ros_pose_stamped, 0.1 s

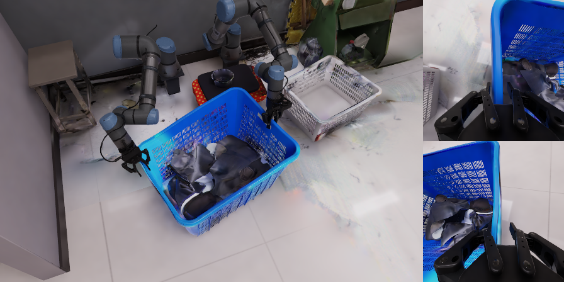R 822 -572 364, 49 25 -83, 24 -96 -15, 45. L 785 130 353, 34 -9 -94, 22 -96 17, 44. Camera 1612 -508 1650, -54 19 -82, 35 94 -1
right_pose: {position: {x: 0.8219, y: -0.5716, z: 0.3638}, orientation: {x: -0.952, y: -0.095, z: -0.270, w: 0.105}}
right_gripper: {position: 0.0451}
left_pose: {position: {x: 0.7845, y: 0.1302, z: 0.3525}, orientation: {x: 0.976, y: 0.123, z: 0.164, w: 0.067}}
left_gripper: {position: 0.0441}

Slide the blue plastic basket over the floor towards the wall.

right_pose: {position: {x: 0.8214, y: -0.5785, z: 0.3648}, orientation: {x: -0.953, y: -0.094, z: -0.270, w: 0.102}}
right_gripper: {position: 0.0449}
left_pose: {position: {x: 0.7840, y: 0.1247, z: 0.3532}, orientation: {x: 0.976, y: 0.123, z: 0.164, w: 0.069}}
left_gripper: {position: 0.0446}
